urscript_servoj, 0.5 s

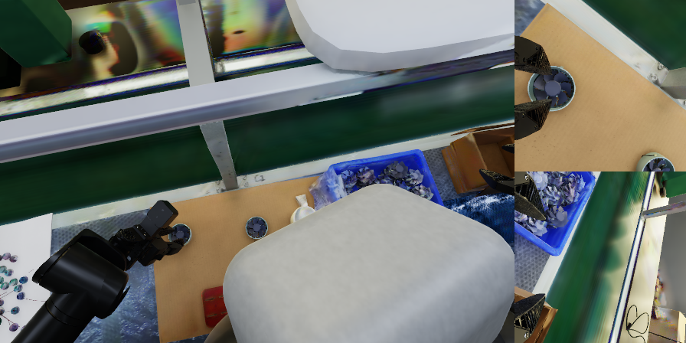R joints 18 -21 -67 -108 5 27 97, 267 -558 207, 72 39 -57, 47 -88 -1, 92. L joints 23 62 -4 -142 23 71 -26, 265 265 35, 19 -26 -95, -83 -56 -1, 32. Camera 137 54 843, 32 -7 -95, -21 -98 0
servoj([0.3093, -0.3698, -1.1715, -1.8858, 0.0864, 0.4738, 1.6877]) # right
rq_move(0) # right
servoj([0.3938, 1.0865, -0.0738, -2.4847, 0.4029, 1.2341, -0.4611]) # left
rq_move(167) # left

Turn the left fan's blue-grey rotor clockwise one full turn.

servoj([0.4182, 0.5784, 0.2242, -2.4896, 1.0560, 1.5612, 0.3875]) # left
